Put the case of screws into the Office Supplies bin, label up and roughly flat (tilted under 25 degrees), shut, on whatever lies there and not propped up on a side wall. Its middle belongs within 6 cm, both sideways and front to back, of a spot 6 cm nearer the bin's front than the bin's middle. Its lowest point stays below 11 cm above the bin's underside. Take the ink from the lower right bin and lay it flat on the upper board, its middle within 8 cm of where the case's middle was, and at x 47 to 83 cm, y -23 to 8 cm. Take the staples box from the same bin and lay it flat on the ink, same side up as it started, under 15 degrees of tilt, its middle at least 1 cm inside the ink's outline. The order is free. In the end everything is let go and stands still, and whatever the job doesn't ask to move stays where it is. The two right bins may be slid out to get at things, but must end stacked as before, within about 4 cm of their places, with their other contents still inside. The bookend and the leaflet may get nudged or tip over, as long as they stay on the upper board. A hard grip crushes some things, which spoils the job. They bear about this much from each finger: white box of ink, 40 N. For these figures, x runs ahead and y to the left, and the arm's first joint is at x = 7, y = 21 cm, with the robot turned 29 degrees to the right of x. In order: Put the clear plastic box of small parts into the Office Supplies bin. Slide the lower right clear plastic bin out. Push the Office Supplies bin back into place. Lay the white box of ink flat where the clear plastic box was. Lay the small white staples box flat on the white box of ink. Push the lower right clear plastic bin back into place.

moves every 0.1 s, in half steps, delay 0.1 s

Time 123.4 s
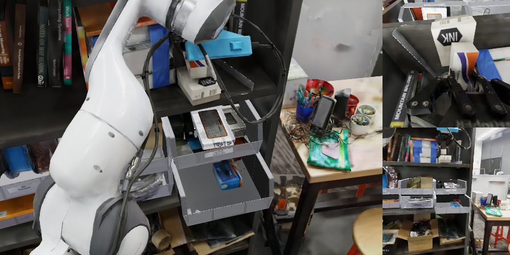C543 R504632460484587547403494477034e461637343

R513522489
R513526487
R513528487
R509526485
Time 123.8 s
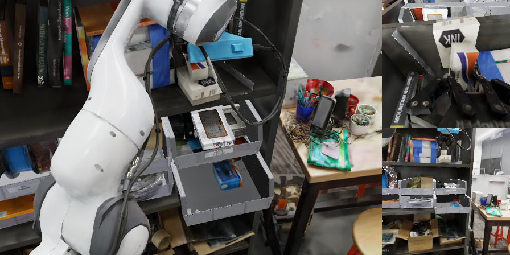C543 R505634461484587547403494477034e461637343

R505518482
R503514482
R503512482
R505512482
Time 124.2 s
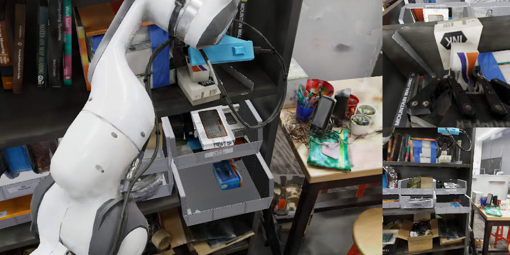C543 R506635461484587547403494477034e461636341

R505512482
R505512484
R503512486
R503510488
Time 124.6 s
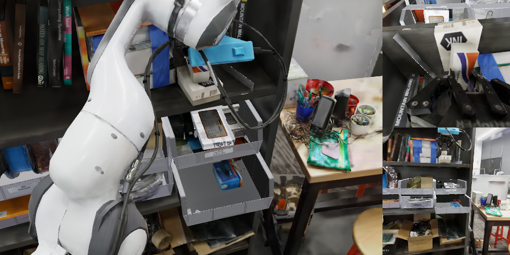C543 R506635460485587547403495477034e460636340

R503508492
R502508496
R500506500
R500506502
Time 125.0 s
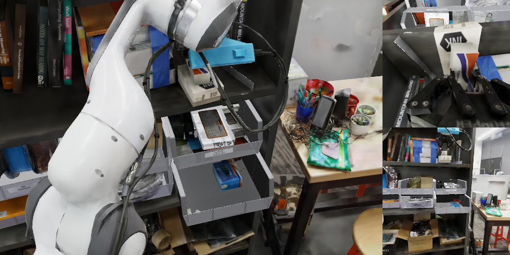C543 R506636458485587546403495477034e460635339

R500504502
R500504502
hold
R500504502500502500521
R500502502500502500521
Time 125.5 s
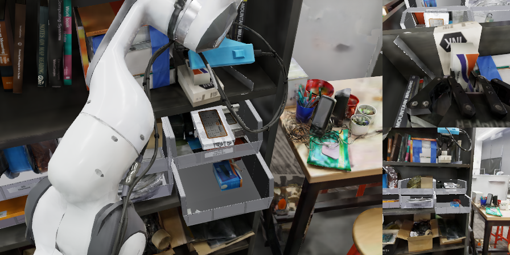C543 R506636458485587546403495477034e460635338

R502502500500502500521
R502494500500502500514
R500486500502502500505
R500484502
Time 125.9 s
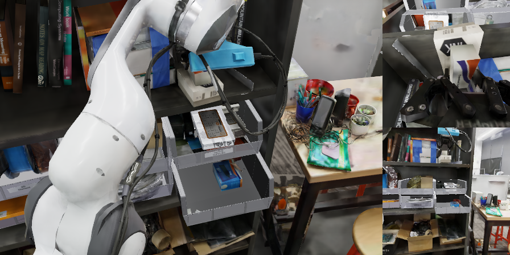C543 R507639458485588545403494478055e460635338

R498484502
R498486504
R500490504
R500496504
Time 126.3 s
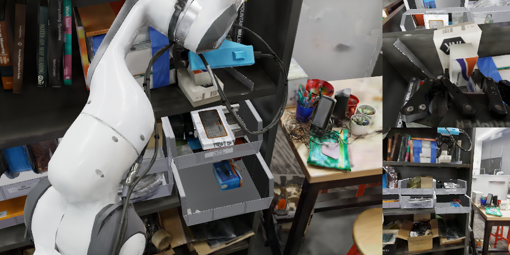C543 R507637458485588546403495478055e460635338

R500500504
R500502504
R505486492500498500507
R511468481500498500507
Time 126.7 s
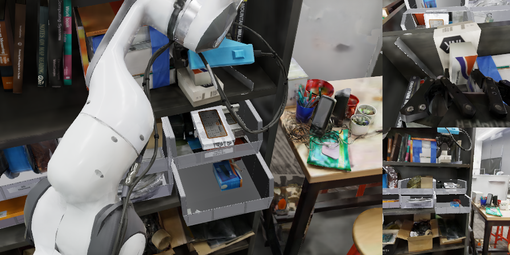C543 R506636458485588546403495478056e460635338

R518454463500498500505
R523446453
R530460432506490500500
R536478414510480501500
